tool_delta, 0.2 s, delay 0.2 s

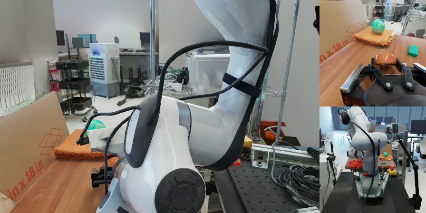R -110 318 548, -40 37 84, 90 0 43, 60. Camera 348, 0 28 96, 100 0 0

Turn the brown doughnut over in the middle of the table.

R498501498500499500515
